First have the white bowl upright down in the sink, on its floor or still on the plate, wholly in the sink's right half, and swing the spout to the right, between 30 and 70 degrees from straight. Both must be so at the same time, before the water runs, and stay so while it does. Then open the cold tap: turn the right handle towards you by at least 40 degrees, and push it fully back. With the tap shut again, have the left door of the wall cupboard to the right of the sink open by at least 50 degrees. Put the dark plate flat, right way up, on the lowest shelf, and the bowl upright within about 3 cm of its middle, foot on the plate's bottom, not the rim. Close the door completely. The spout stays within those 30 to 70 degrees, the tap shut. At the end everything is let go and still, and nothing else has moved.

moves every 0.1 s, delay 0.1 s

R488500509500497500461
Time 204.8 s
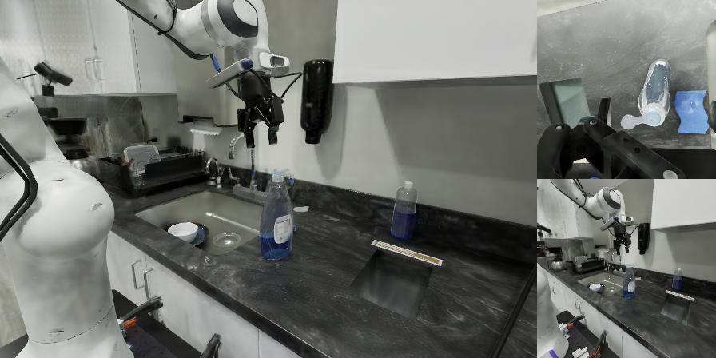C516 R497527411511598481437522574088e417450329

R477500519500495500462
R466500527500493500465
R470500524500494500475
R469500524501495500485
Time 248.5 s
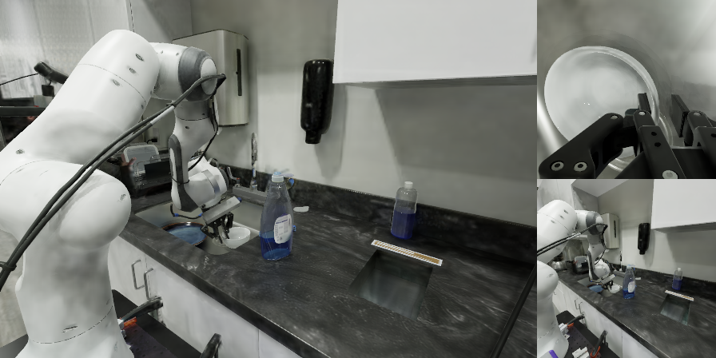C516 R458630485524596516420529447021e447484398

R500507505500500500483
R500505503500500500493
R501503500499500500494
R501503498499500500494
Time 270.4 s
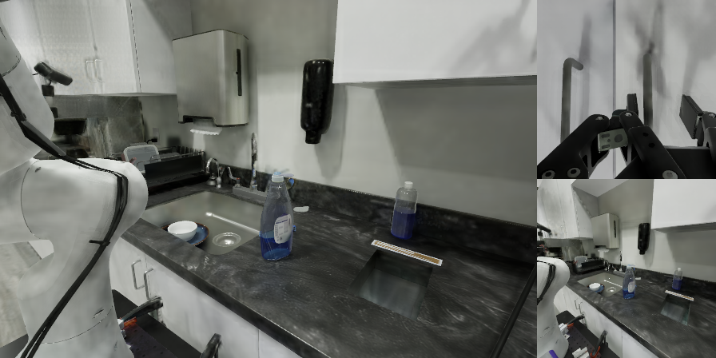C516 R606453361564546562432497573043e454464301

R507491492498504498460
R507492493498504498469
R505493495498503498478
R503494500498502499488
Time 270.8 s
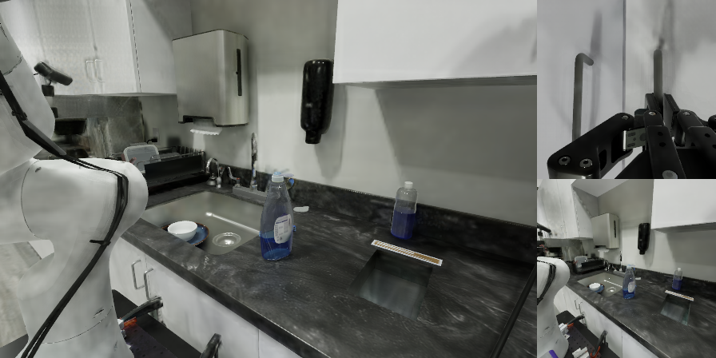C516 R607451359566545560433499575010e454464302

R502494501499501499491
R502494501499501499491
R502494501500501499491
R502494501
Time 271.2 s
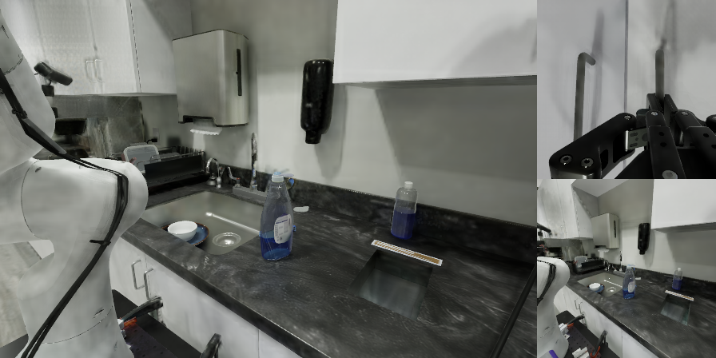C516 R607451359566546559434499575009e454464302

R502494501
R502494501
R502494501
R502494501
R502494501
R492494492500503499491
R482493482500504499491
R471493473500506499491
R462492466500507499491
R468492472501506499491
R467492474501506499491
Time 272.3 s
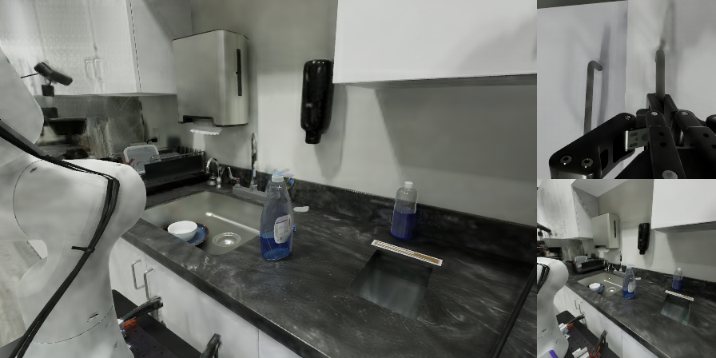C516 R601451352568547556436501577009e446462300

R465492475502507499491
R460492472503507499491
R454492471503507498491
R450492471504507498491
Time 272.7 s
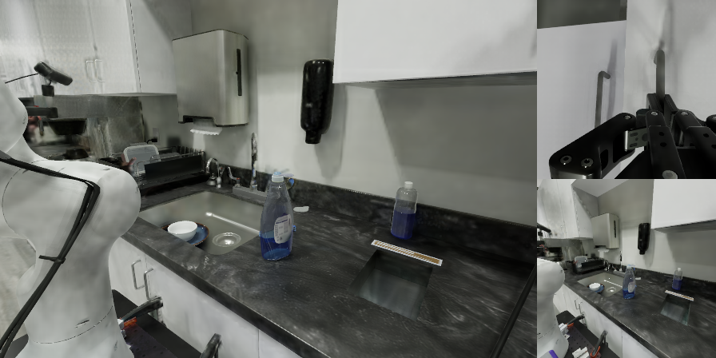C516 R593451345571548551441502580009e435461297

R447492471504506498491
R445492473504506498491
R443492475504506497491
R442492477503507497491
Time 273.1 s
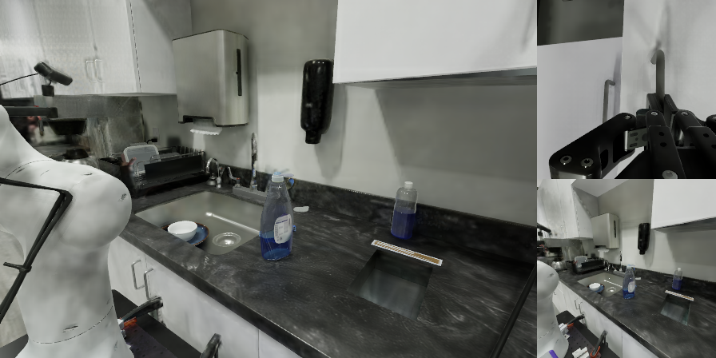C516 R582451339573549548445501583009e424461294

R441492479503507497491
R440493481503507497491
R439493483503507497491
R438493486503507497491
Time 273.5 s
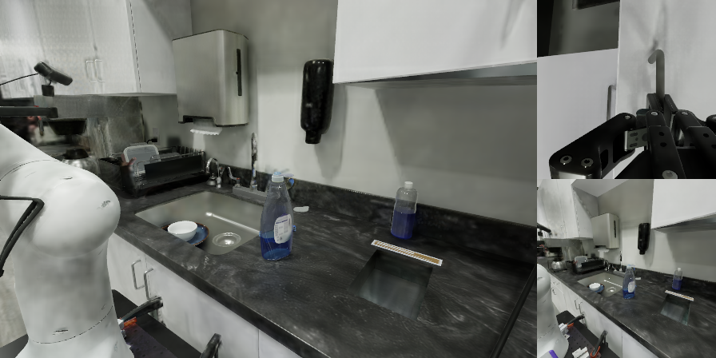C516 R567451333576548543450501587009e408465291

R436493488503507497491
R436493490502507498491
R434493493502507498491
R433493496502507498491
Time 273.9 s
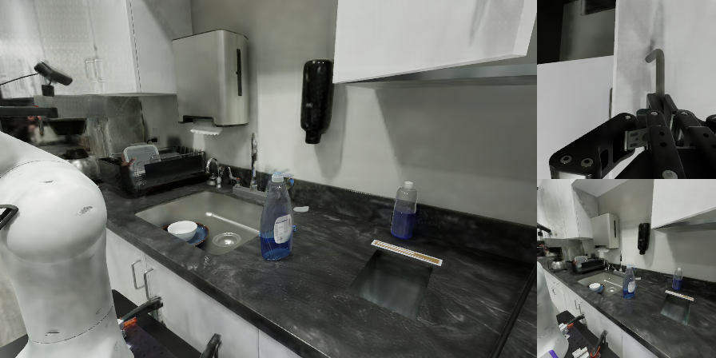C516 R553451330579547539455501589009e394470291

R433493498502507498491
R433493501501507498491
R433493504501506498491
R434493506501507498491
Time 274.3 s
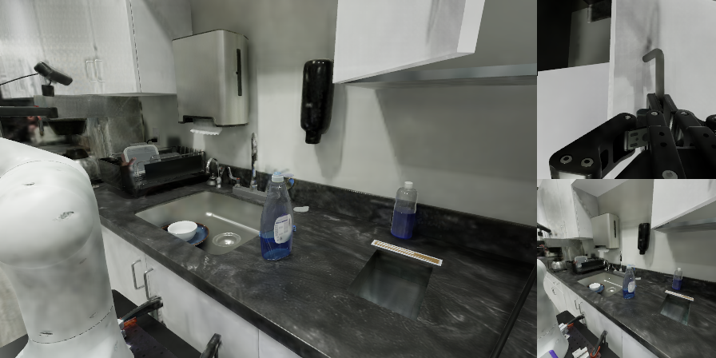C516 R539451329581547535460500592009e381476294

R434493510501507498491
R435493512501507497491
R436493514501507497491
R437493518501507497491
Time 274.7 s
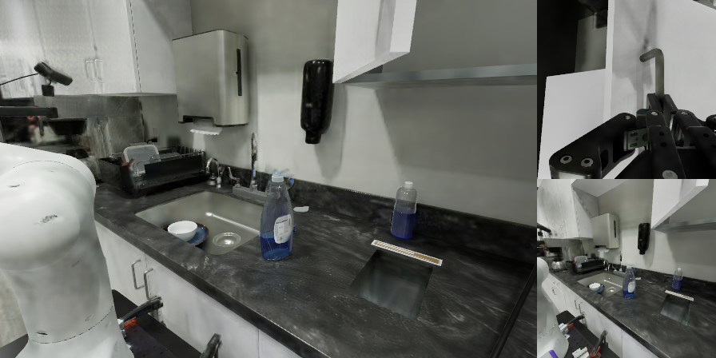C516 R524451330582548530465500594009e370484297

R437493520501507497491
R439493522501507497491
R440493525502507497491
R442493528502507497491
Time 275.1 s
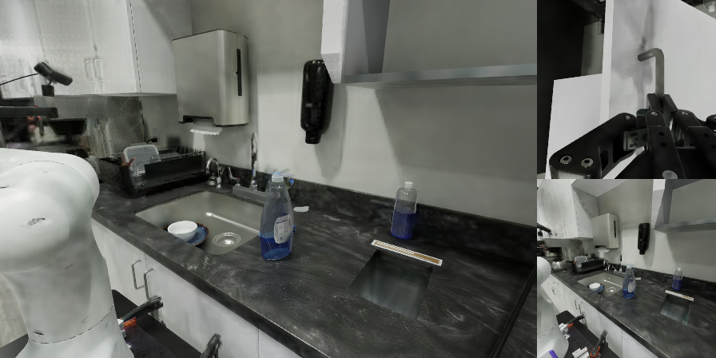C516 R511451334584548526470501595009e361492301

R444493529502507497491
R445493532502507496491
R447494533502507496491
R459494527502505496491
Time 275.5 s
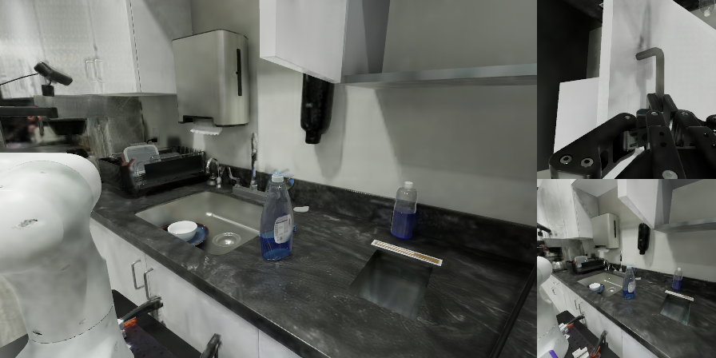C516 R495451341585548520477501597009e354501305

R462494528502505497491
R463494528502505497491
R472494522502505497491
R480494516502504498491
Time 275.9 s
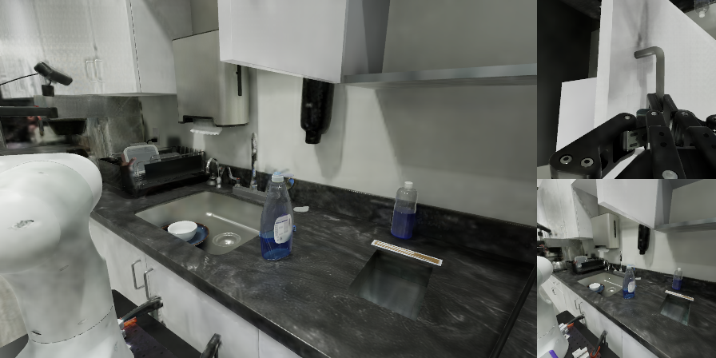C516 R485451347586547517480502598009e351507308

R488494510502503498525
R493494506502502498525
R494495505502502498524
R496500504502503499514
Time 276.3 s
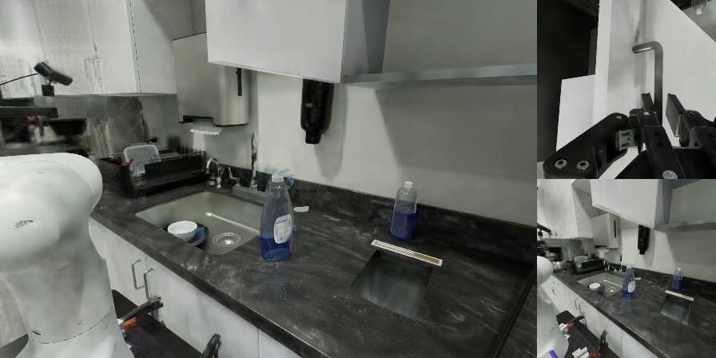C516 R482449350587546517480501598024e350509309

R498503503501503500505
R500504500501503500500
R501504499
R502504499
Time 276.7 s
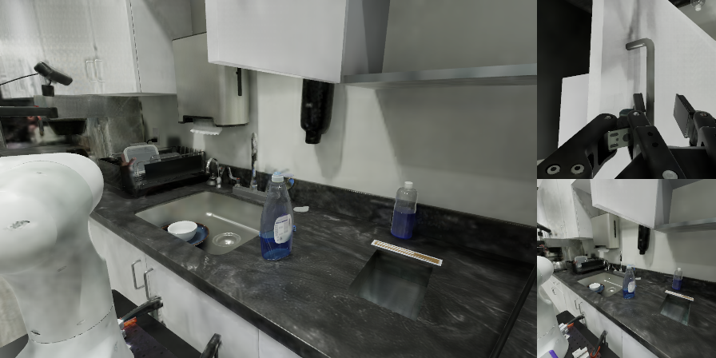C516 R481448351588545516482500598034e349509311

R501504500
R501503500
hold
hold
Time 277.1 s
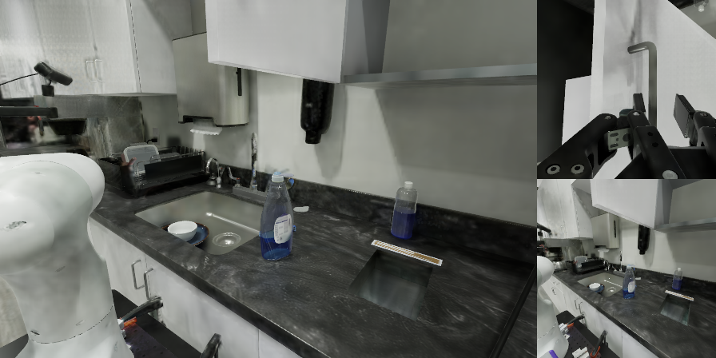C516 R481449351588545515484500599034e349510312

R490496501
R479491501
R470492513499496501500
R463494524499492503500
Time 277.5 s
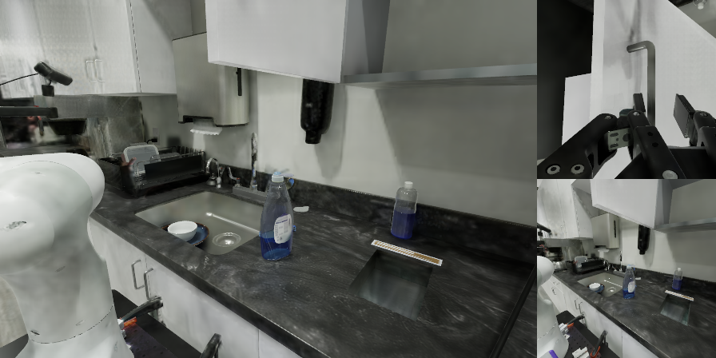C516 R479448351588544515483500599034e348511312

R466497527498491504500
R467500531498489505500
R468502535498487505500
R467503539498486505500
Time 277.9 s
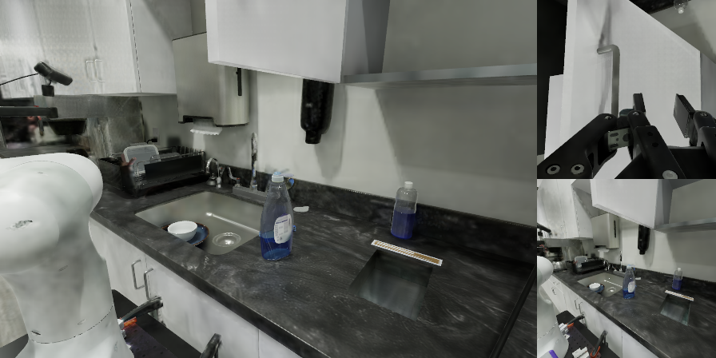C516 R471448359587545522475500597034e348514310

R474502529498489505500
R473502529498489505500e514491474
R472502531497488505500e515488473
R470502536497487505500
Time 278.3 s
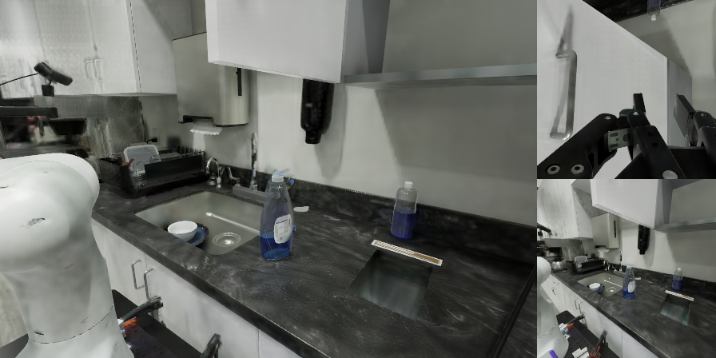C516 R464449369583546531465500594034e350514305

R474501530498489505500
R477500526498491506500
R481500523497492506500e515481482
R482499522497493505500e516480482
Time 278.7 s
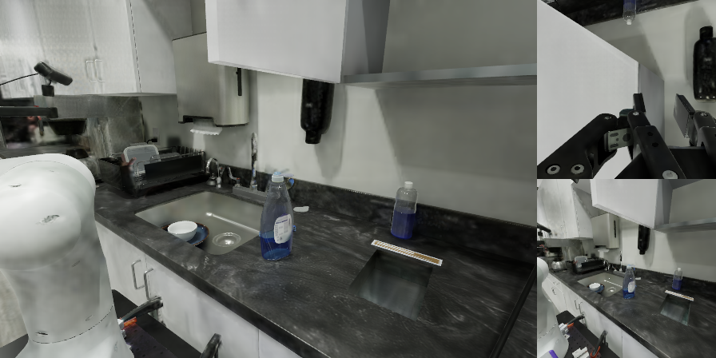C516 R458450377579547539456500590034e353514299

R484499521497493505500
R486498518497494505500
R488498515497495505500
R489497513497495504500
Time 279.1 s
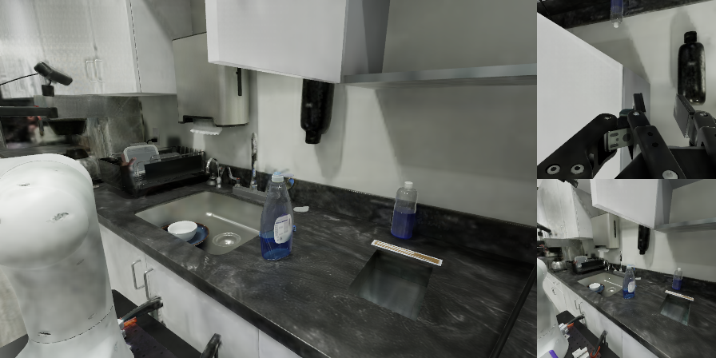C516 R454451382576549543451500587034e355513296

R489497512497496504500e514482488
R489497511497496504500e515482486
R489497511498496504500
R491497508497497504500
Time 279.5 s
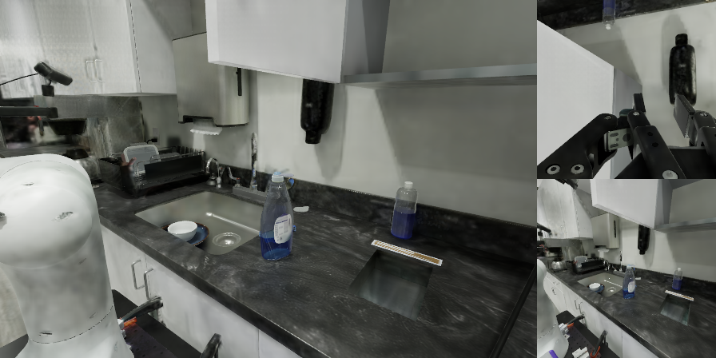C516 R452451385574550545448500585034e357511294

R494496505497498503500
R495496503497499503500
R496496502497500502500
R496496501497500502500
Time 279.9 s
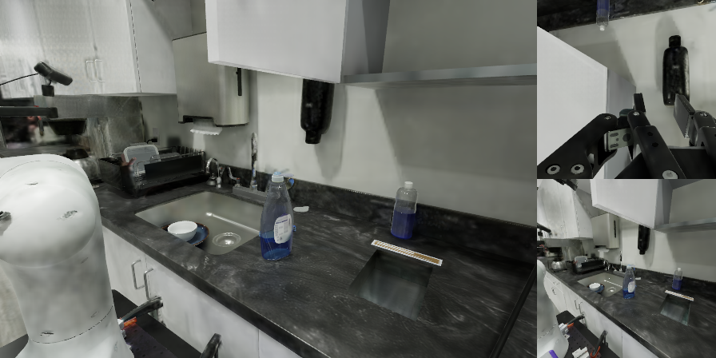C516 R451451387572550547446499584034e358510292

R496496501497500502500
R497496501497500502500
R499497500
R500498500
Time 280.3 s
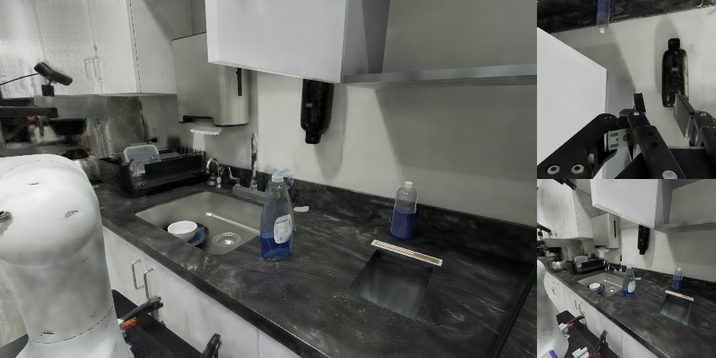C516 R450451387572552546446500584034e359508292

hold
hold
hold
R500501498
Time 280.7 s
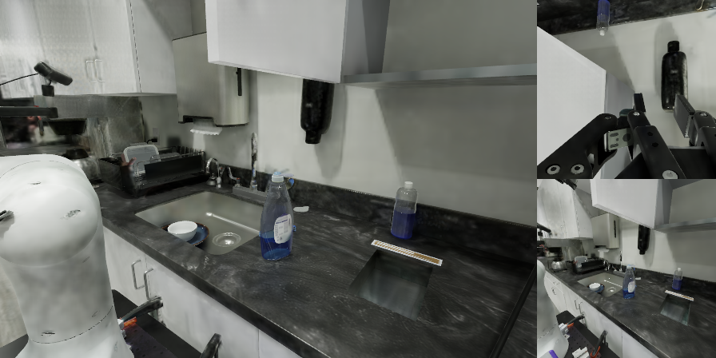C516 R450450387571554546445501584034e360506291

R500501498
R500501498
R500501498
R500501498
R500501498
R500501498
R500501498
R501501498
R501502499
R502502499
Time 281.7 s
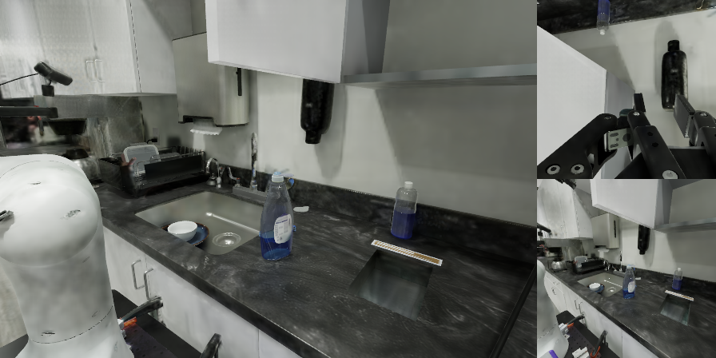C516 R449450387571553546445501584034e360507291

R502502500
R502501500
hold
hold
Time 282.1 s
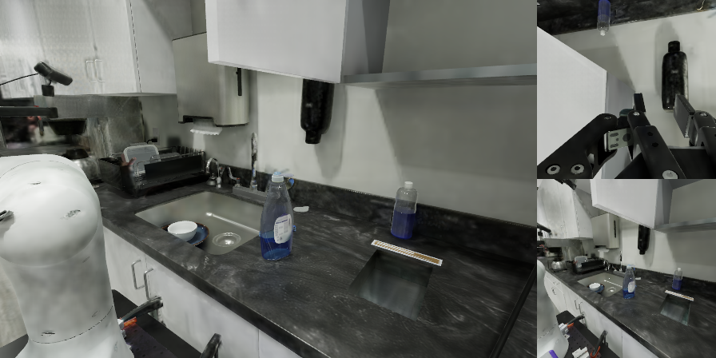C516 R450450387571553546446501584034e360507291

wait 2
R501500502501499500500e500499500
R502501507500497502500e503493499
R504504516499493505500e508485497
R506508528498488508500e515473496
R507511543497482512500e523460495
R508514556496476515500e533447494
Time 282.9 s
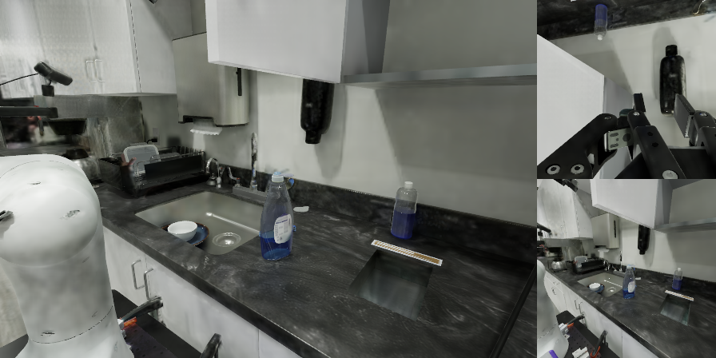C516 R451453389568556547444499583034e361504291

R508517567496472518500e544435495
R507520576496469521500e553427498
R504523584496467523500e562422504
R501526590497466525500e570419512
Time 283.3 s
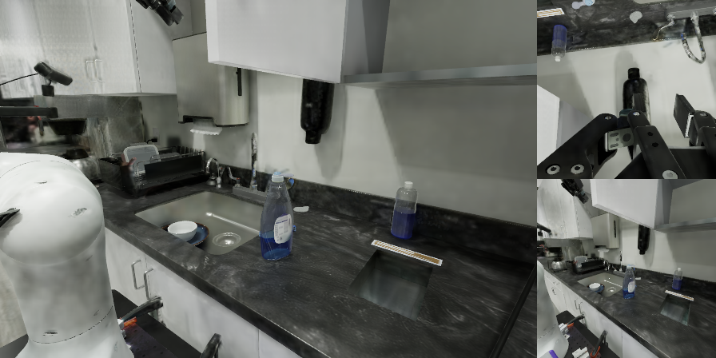C516 R453460404546568558428490569034e369492291

R497530595498466527500e576418522
R494535599498466528500e582420534
R492541602499468529500e586424546
R489548605499470529500e588430558
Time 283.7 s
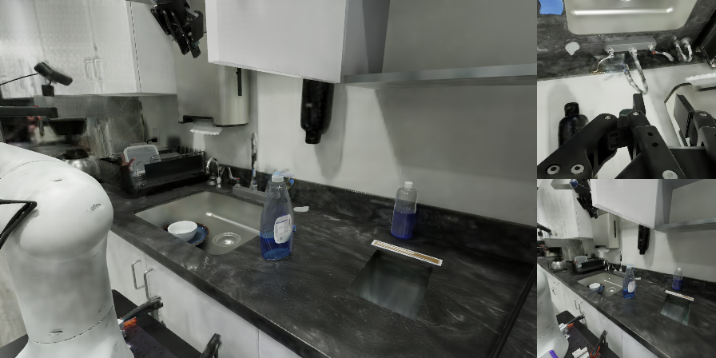C516 R454472427508576564416470545034e386472295

R487557606499473529500e588438571
R484567605499477529500e585448582
R482578603498480528500e581460592
R480589600498484526500e574472600
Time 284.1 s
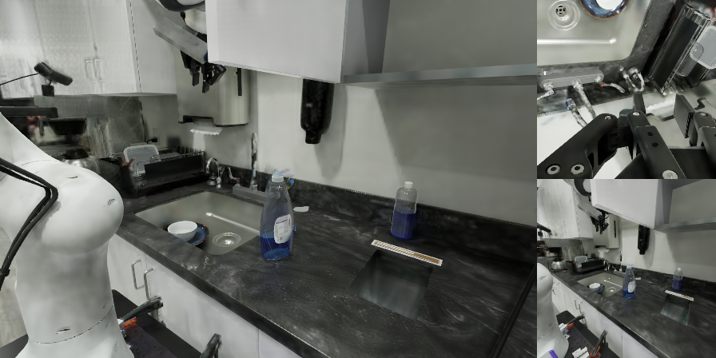C516 R451491453470573561420446526034e407456311

R484565574499489517500e553484578
R482573570498491515500e545493582
R478582566498493515500e539502585
R474601566497495515500e537510595
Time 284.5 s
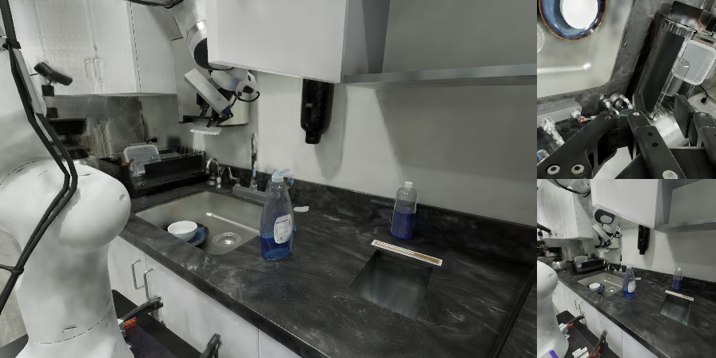C516 R448516473450567555431431521034e424450334

R473622563494497514500e533519604
R478594548495497509500e524518581
R477598542495498506500e517525581
R477601536495499504500e509531579
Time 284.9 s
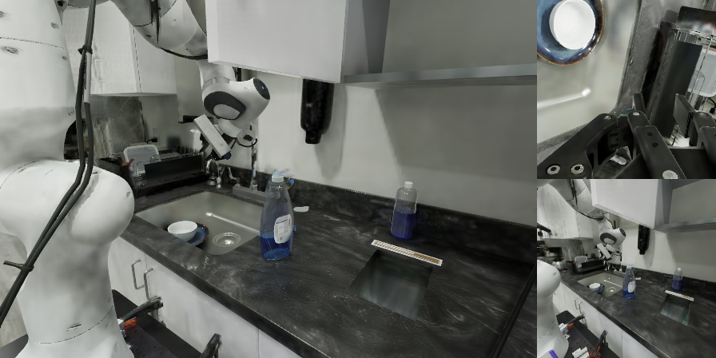C516 R443547485440562550442423525034e432453357

R476613528494500503500e503538581
R476624520492500501500e499545582
R478626512491500499500e494549579
R481619506492500497500e490550571
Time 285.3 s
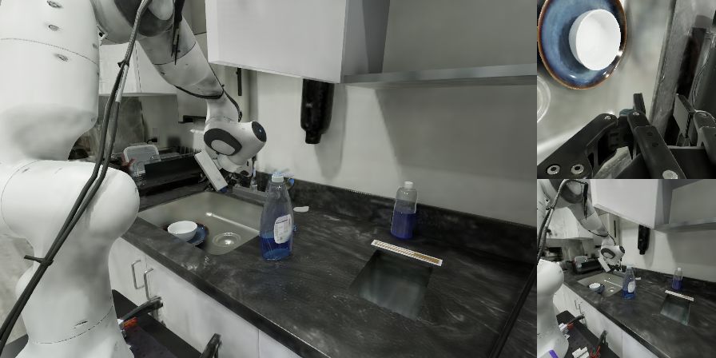C516 R438578489438562547446422532034e435462377

R484606502493500496500e487548561
R487591499494500495500e485544550
R489574498495499494500e485538540
R490557499497499495500e486531530
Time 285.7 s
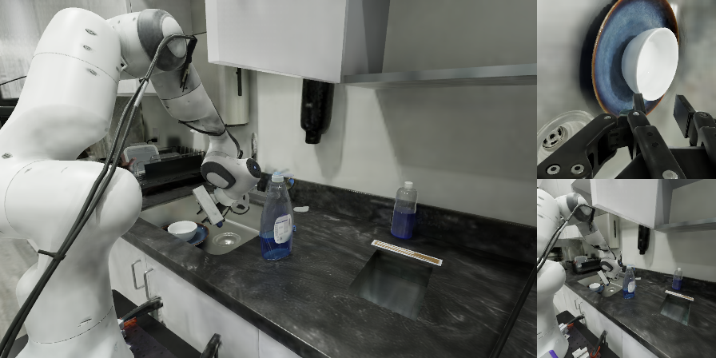C516 R436608486439567543446426540034e433474393

R491539502498499495500e487522521
R491523505500498496500e489515514
R491513507500498497500
R491508508501498498500
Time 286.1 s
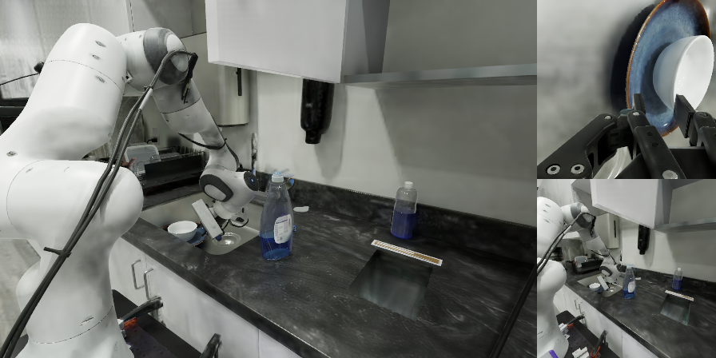C516 R436619484441570541444428542034e432479398

R490507508
R490507507
R489508506
R490508505
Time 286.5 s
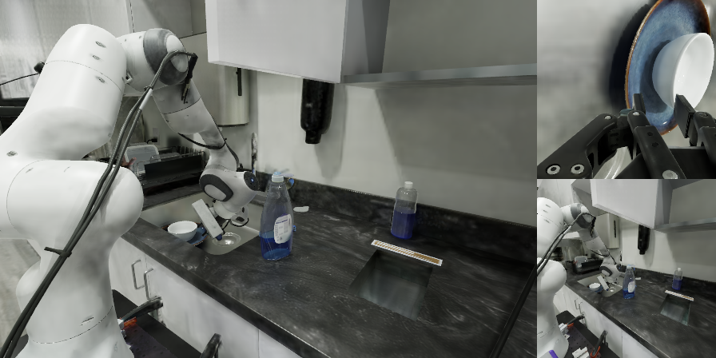C516 R435619485441570541444428541034e431480399

R493507503
R498504502
hold
R503499500
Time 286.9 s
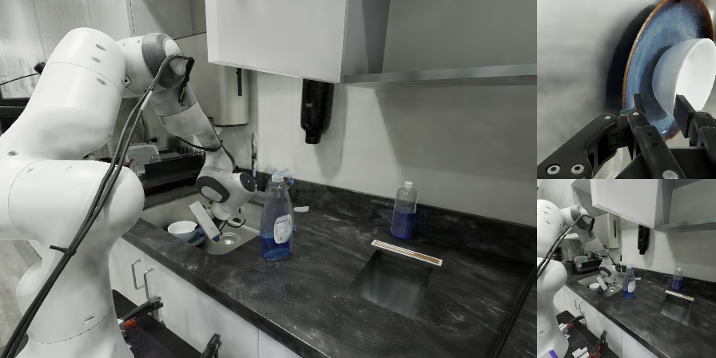C516 R433621486441571540442429540034e430481400

R502498499
R501498499
R499498499
R499498499
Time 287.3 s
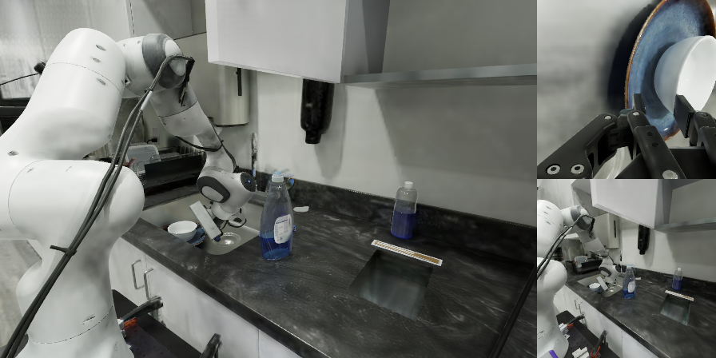C516 R434621486442571540442429540034e430481400

R499498499
R499498499
R499498499
R499498499
R499498499
R499498499
R499498499
R499498499
R499498499
R499498499
R499498499
R499498499
R499499499
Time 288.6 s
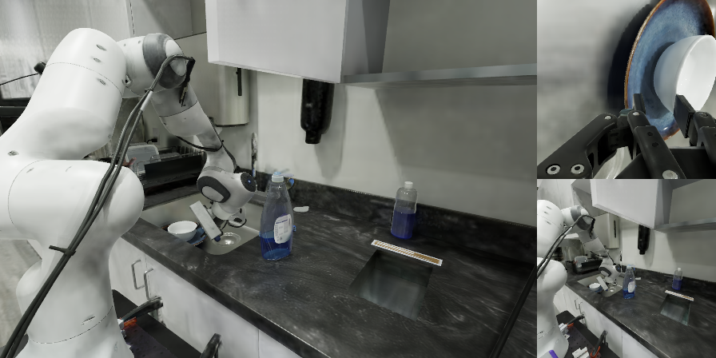C516 R434621486442570541442429540034e430481400

R499499498
R499500498
R500500498
hold
hold
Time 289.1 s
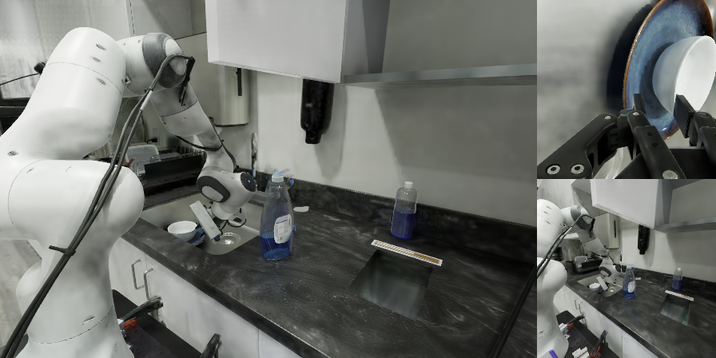C516 R433621486442570541442429540034e430481400

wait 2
R500503500
R500506500
R500508500
R500510500
R500513501
R500514501
R500516502
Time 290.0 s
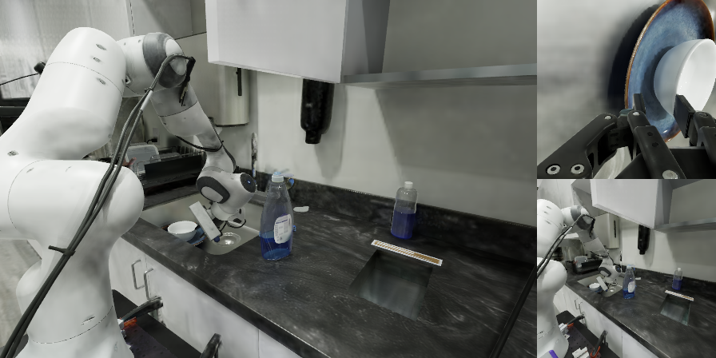C516 R433621485441570540442429540034e430481400

R501518503
R501517503
R502518504
R502518505
